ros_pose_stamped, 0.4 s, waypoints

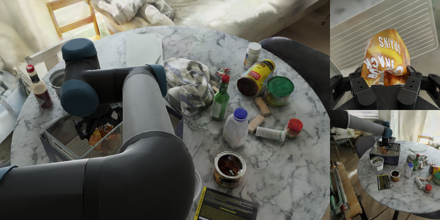R 701 -20 75, -17 -3 -99, 16 -99 0, 65. Camera 146 -10 806, 62 -22 -76, -33 -94 0
pose: {position: {x: 0.7014, y: -0.0202, z: 0.0747}, orientation: {x: 0.993, y: 0.079, z: -0.086, w: 0.007}}
gripper: {position: 0.0648}

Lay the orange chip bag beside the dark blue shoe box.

pose: {position: {x: 0.7005, y: -0.0226, z: 0.0735}, orientation: {x: 0.993, y: 0.079, z: -0.088, w: 0.004}}
gripper: {position: 0.0646}
